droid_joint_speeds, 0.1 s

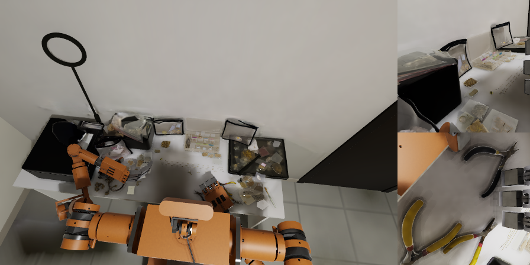R joints 73 -74 -129 -108 -141 8 128, 253 -98 18, -2 -8 -100, -97 26 0, 78, tips -130 -45 138, -181 -131 129, -157 -161 127, -134 -188 114. L joints -97 -54 -118 86 -106 -135 -21, 413 424 151, 94 1 -34, 12 -94 33, 121, tips -132 38 143, -217 178 106, -192 209 104, -161 233 93. Camera -89 -36 1356, 53 4 -85, 10 -99 2

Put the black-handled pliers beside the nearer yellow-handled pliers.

[0.00, 0.00, 0.00, 0.00, 0.00, 0.00, 0.00, 0.33, 0.000, 0.000, 0.000, 0.000, 0.000, 0.000, 0.000, 0.000, 0.000, 0.000, 0.000, 0.000, 0.00, 0.00, 0.00, 0.00, 0.00, 0.00, 0.00, 0.00, 0.000, 0.000, 0.000, 0.000, 0.000, 0.000, 0.000, 0.000, 0.000, 0.000, 0.000, 0.000]
